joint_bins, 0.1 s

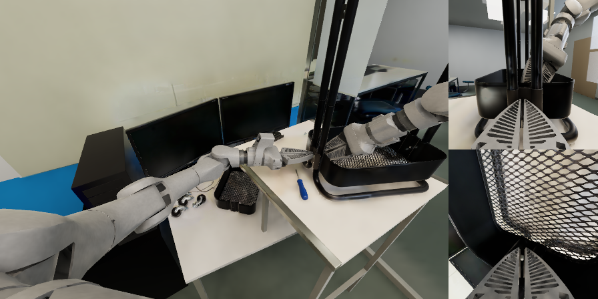R joints 72 -54 -151 -87 -141 -22 -29, 640 -177 105, 34 57 -75, -83 -18 -52, 8. L joints 7 23 55 -54 -45 -13 -53, 638 -131 105, 22 -97 -7, -98 -22 0, 3. Base. Head 13 36. Camera 46 35 547, 79 22 -58, 20 -98 -9

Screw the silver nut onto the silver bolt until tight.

124 135 132 139 138 128 114 7 128 128 128 128 128 128 128 7 128 128 128 128 128
